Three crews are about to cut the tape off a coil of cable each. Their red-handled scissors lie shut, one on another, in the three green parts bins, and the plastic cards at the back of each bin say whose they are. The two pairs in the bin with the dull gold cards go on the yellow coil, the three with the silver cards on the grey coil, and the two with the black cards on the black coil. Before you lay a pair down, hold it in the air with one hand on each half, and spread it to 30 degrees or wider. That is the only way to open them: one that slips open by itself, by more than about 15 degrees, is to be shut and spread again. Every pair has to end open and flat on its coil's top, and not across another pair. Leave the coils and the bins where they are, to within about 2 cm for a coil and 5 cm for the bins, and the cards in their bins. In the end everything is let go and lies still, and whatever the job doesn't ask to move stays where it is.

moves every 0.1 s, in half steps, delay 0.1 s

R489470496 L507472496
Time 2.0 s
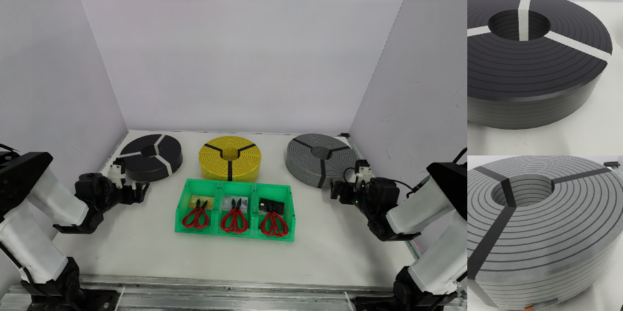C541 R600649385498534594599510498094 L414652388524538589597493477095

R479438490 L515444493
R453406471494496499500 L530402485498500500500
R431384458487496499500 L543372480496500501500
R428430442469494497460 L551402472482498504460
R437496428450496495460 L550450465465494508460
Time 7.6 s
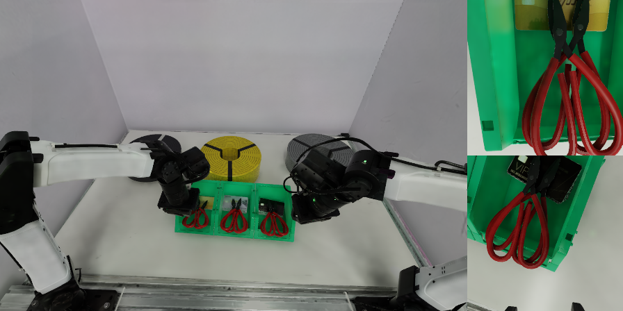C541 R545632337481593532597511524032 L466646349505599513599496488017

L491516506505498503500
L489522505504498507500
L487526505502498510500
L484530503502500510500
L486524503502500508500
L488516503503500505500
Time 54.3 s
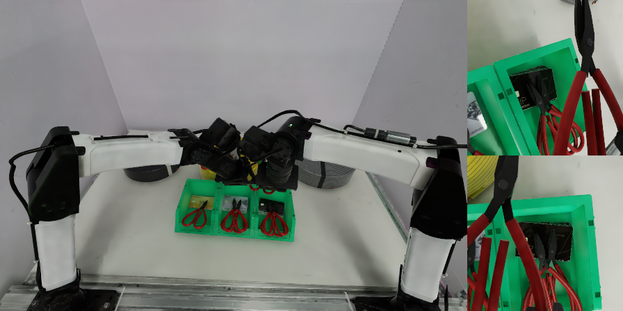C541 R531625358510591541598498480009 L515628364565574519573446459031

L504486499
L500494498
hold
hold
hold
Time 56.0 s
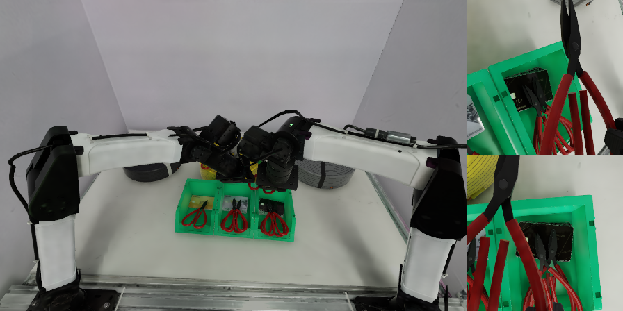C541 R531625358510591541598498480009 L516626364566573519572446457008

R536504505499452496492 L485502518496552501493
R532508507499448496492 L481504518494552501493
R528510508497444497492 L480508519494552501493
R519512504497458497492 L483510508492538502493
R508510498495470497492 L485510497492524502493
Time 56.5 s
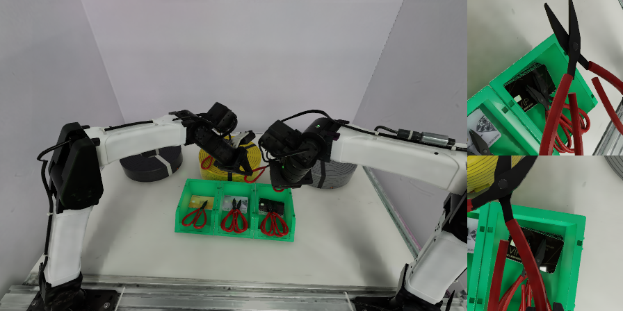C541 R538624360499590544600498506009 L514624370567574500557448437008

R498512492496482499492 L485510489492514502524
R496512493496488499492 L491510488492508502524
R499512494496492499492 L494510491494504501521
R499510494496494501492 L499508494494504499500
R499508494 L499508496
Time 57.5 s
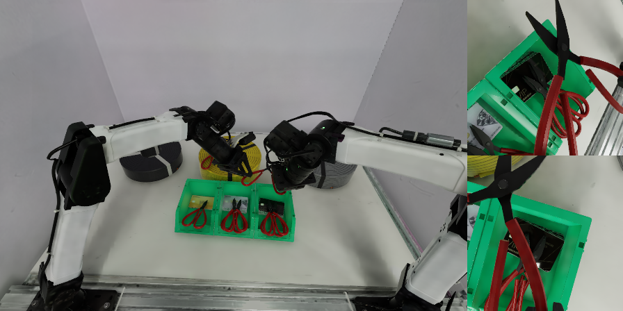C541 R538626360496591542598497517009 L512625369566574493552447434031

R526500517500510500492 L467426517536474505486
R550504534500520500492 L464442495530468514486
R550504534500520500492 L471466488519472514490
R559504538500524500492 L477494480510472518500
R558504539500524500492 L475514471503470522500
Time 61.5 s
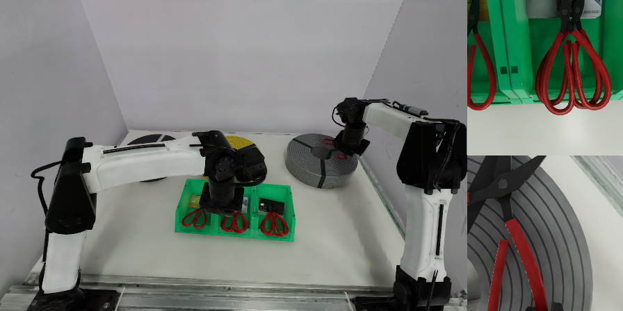C541 R610641410528593525570499428009 L494633340499598518599504484018

R508546500494504493492 L500496498
R508546498494504493492 L502494498
R508538498494504493492 L502494498
R508532498494504493492 L502494498
R508528498494504493492 L502494500
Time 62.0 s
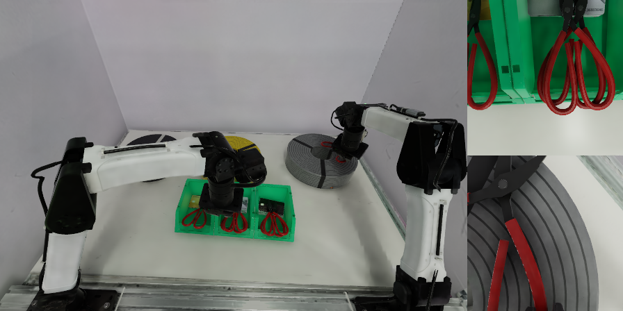C541 R610645410528593526570499428009 L494634340499598518599504484018

R507528496492504493492 L502494500
R507528496492504493492 L502496500
R507526494492504493492
R505520495495504495492
R502506498
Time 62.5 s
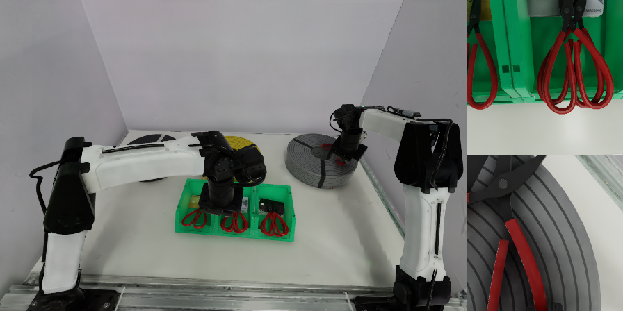C541 R611648410530592524569497427009 L494633340499598518599504484018

R501502496
R499502496
R499502496
R499502496
R499502496
R499502496
R499502496
R499502496
R499502496
R499502496
R499502496496500501514
R500502498498500500508
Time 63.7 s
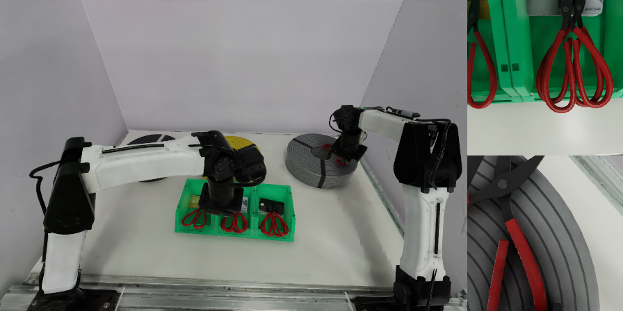C541 R612648410531592524567496426009 L494633340499598518599504484018

R500500498498500500507
R498496502
R499496504
R498496502
R500496502
R499476504509500502500 L518506506507500486500
R499454504515500503500 L536512515514502470500
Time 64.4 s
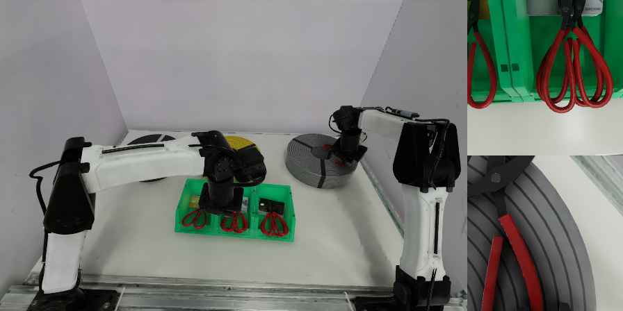C541 R612649409532592521567494426017 L494633340500598518599503484018

R495426507521498504500 L535524529525502464500
R492398508528498504500 L534530544535502464500
R475386506523498503514 L532538544531500475500
R462392504515498503514 L530542543526500486500
R453412502504500501510 L526542535519498494500
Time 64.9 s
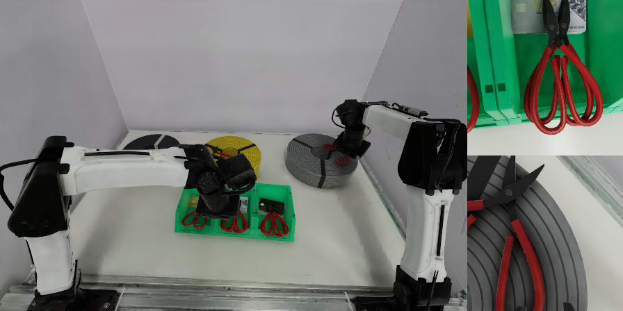C541 R612641410531591527567499426025 L496638343514595528598491482018

R452434494498498500500 L514546528515498501500
R460464486490500500500 L500552520508498508500
R471492482485502499500 L493556516505496515500
R480500482485502499500 L488560513504496518500
R482498485487502499500 L486560511502496520500
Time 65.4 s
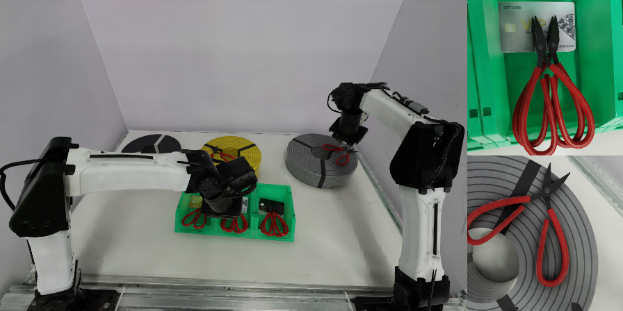C541 R604629411530591528568500427030 L498640345516593533598489482018

R481490488491500498500 L484556510502496520500
R480486492493500497500 L481552508502496520500
R479488490493500497500 L481552508502496520500
R482492492494500499500 L481546506502496518500
R488498492 L483540506501496516500
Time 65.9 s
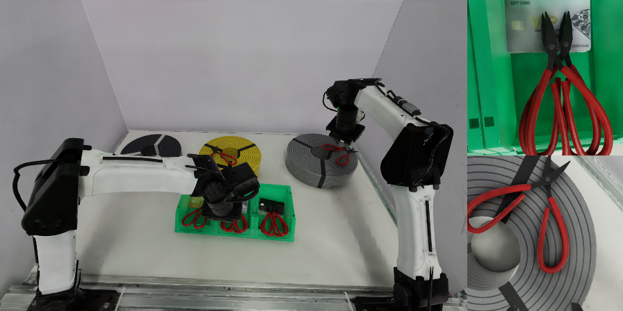C541 R601627410531592524568497426030 L497644346511593534598494483018

R494500493 L485536505501496514500
R495500495 L487534505501496512500
R496500499 L489534505501496512500
R494498501 L489534506501496512500
R494500501 L489530505501496512500
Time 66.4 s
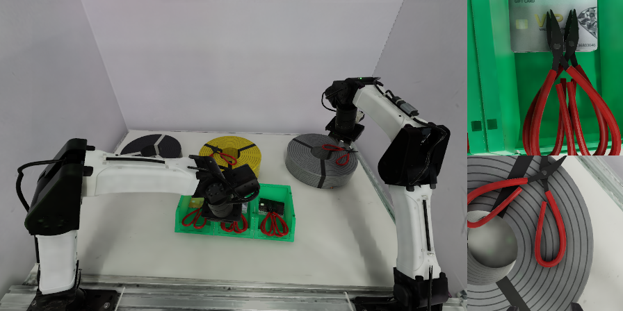C541 R601627409531593522567495426030 L496645346509594534598496483018

R494500501 L493518504501498506500
R496500501 L497502503
L500494502
L500494500
L500496500
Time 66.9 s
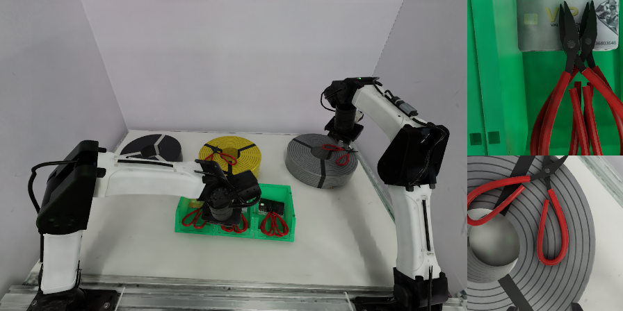C541 R600627409531593522568495426030 L495650347503594534599502484018

L502496500
hold
L502496500
hold
L502496500
L502494502
L502494502
L502492502
L502494500
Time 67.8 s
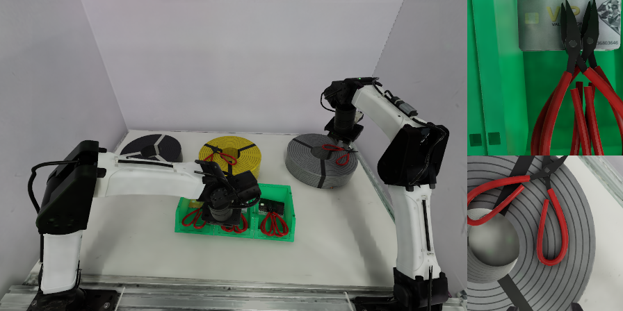C541 R600627409531593522568495426030 L495650347504594534599502484018

L502496500
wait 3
L498508498498500502500
L498514498499500504500
L498520498497500507500
L498526498497500507500
L496532499496500509500
L495538497496500509500
L495538497496500509500
L495536497496500509500
L495536497496500509500
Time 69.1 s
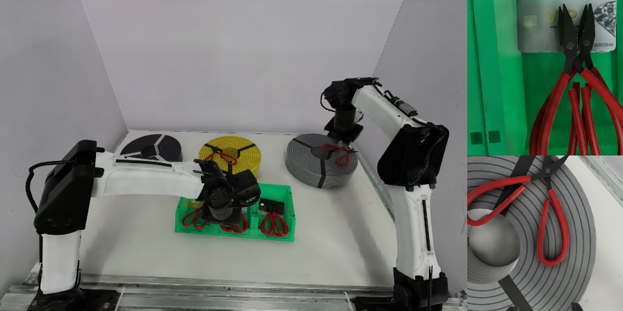C541 R600627409531593522568495426030 L495650347505594534599501484018

L495534497496500509500
L495534497496500509500
L495534497496500509500
L496530499496500509500
L498518498
hold
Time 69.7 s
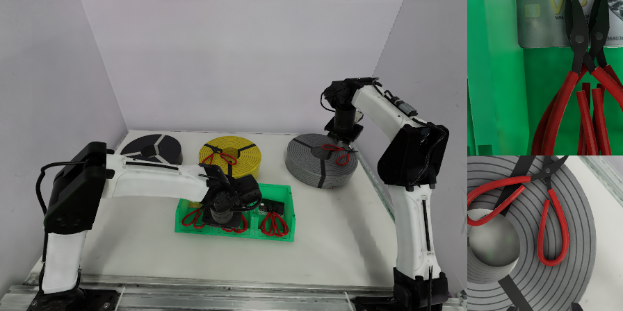C541 R600627409531593522568495426030 L494654347501594533599505484018

L502494500
L502494500
L500494500
L500494500
L502494500
L500494500
L502494500
L502494500
L502494500
L502496500
hold
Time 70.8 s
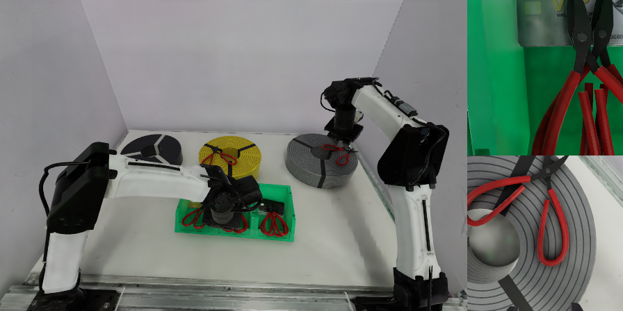C541 R600627409531593522568495426030 L494654346500595532599506484018

hold
L502498500502500498483
L502498500502500498483
L502498500500500498492
L502498500500500498493
